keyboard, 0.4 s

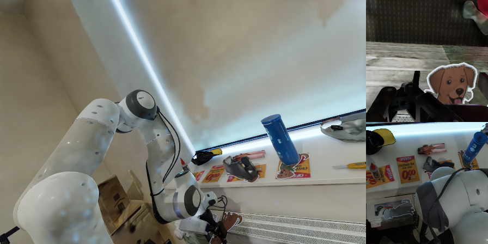R -118 566 634, 0 100 0, -78 0 63, 78. Camera 400, -2 4 100, 89 45 0

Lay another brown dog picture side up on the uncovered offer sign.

> r1 x40
